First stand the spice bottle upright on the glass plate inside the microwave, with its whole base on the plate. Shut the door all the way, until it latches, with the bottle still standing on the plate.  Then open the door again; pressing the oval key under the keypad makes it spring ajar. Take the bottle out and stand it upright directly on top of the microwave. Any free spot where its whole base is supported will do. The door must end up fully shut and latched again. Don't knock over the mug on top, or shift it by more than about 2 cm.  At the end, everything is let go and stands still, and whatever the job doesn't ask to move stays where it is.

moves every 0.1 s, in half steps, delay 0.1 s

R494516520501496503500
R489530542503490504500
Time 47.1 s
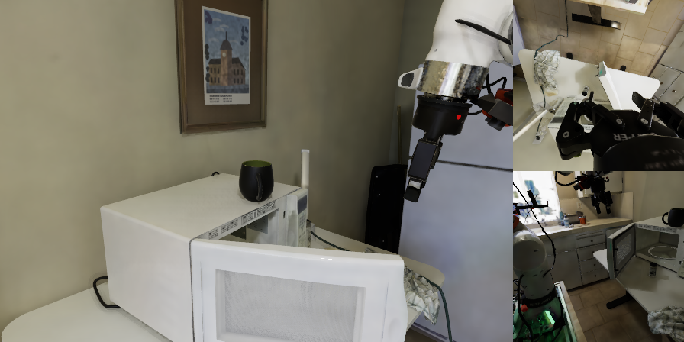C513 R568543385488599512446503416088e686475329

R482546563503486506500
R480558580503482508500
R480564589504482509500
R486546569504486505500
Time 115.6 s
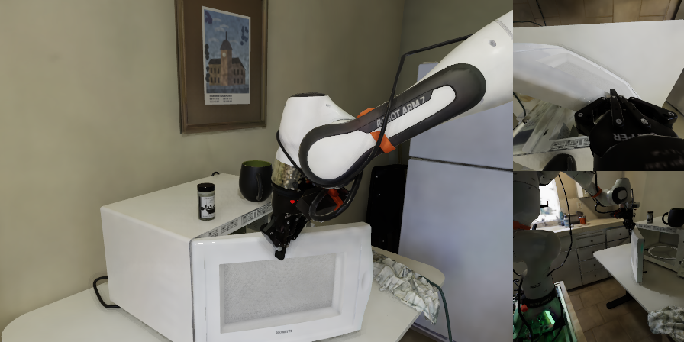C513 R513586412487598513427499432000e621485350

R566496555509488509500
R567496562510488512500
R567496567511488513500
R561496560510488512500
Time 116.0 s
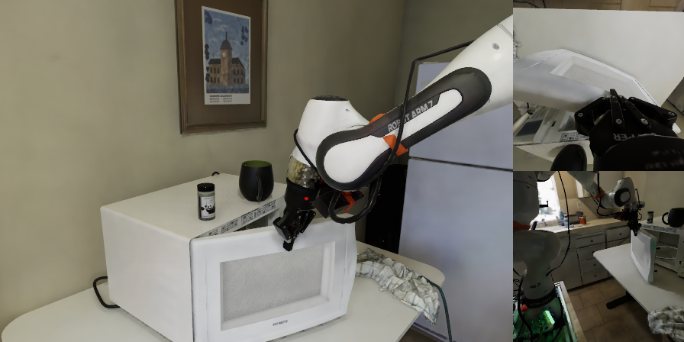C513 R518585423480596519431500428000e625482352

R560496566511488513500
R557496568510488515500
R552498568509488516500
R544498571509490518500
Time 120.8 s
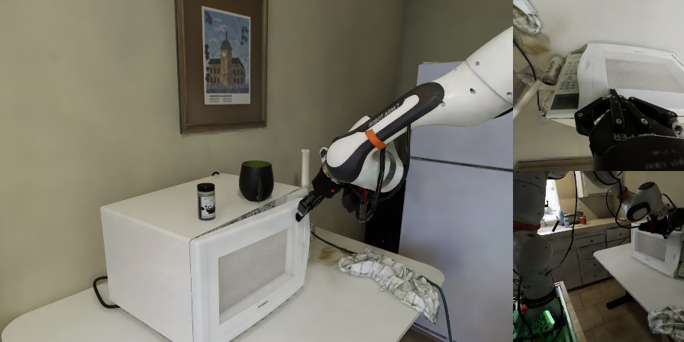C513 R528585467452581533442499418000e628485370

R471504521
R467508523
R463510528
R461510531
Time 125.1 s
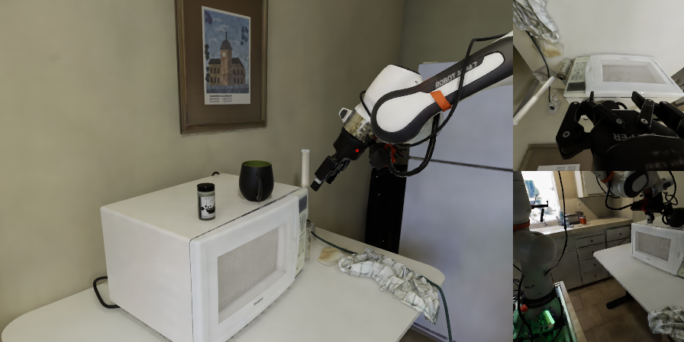C513 R541559458457585530443500418087e651474362

R494498506
R495500504
hold
hold
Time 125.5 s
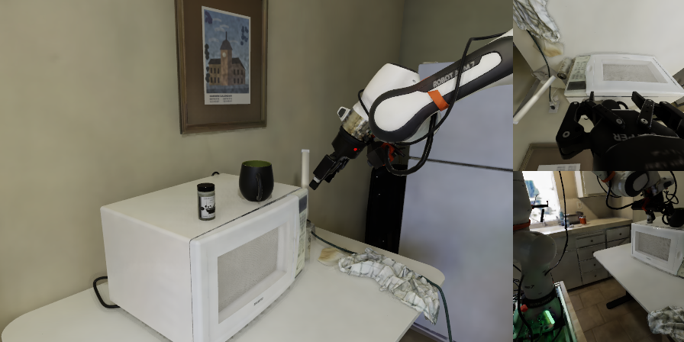C513 R540559458457585531442500418087e651474362

hold
hold
hold
hold
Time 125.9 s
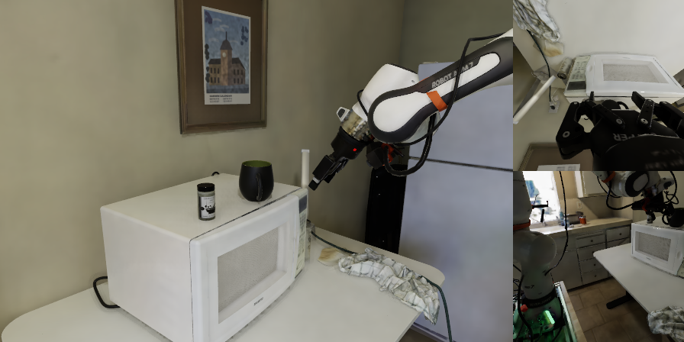C513 R540559459457585531442501418087e650474362

hold
hold
hold
hold
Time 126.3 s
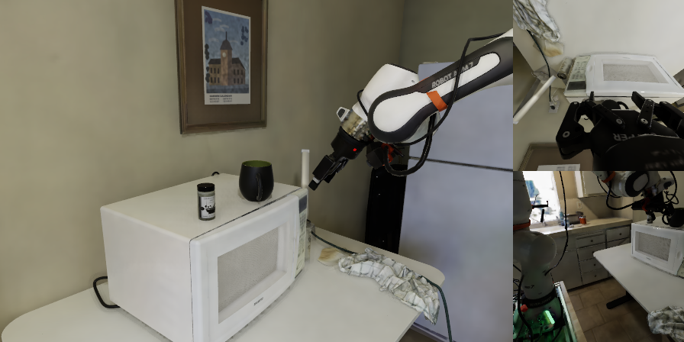C513 R540559459457585531442501418087e650474362

hold
hold
hold
hold
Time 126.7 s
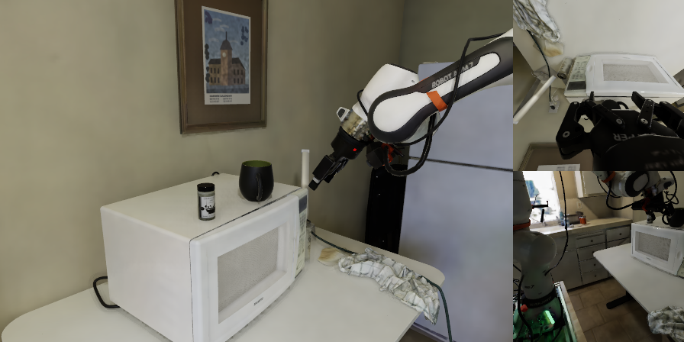C513 R540559459457585531442501418087e650474362

hold
hold
hold
hold
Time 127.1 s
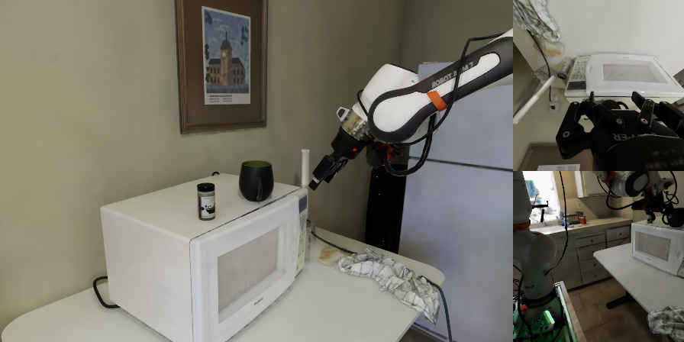C513 R540559459457585531442501418087e650474362

done
